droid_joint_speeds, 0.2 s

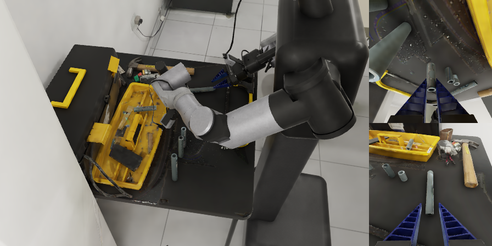R joints 29 -40 14 -97 27 -13 -39, 257 -305 40, 81 29 -50, 34 -94 0, 38. L joints -58 12 -50 -62 64 80 -13, 317 -68 71, -19 -25 -95, 79 -61 0, 19. Camera 190 763 1080, 11 -62 -78, -98 -19 1

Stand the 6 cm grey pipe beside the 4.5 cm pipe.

[0.00, 0.00, 0.00, 0.00, 0.00, 0.00, 0.00, 0.63, 0.05, -0.07, 0.11, 0.26, 0.05, -0.24, -0.07, 0.96]
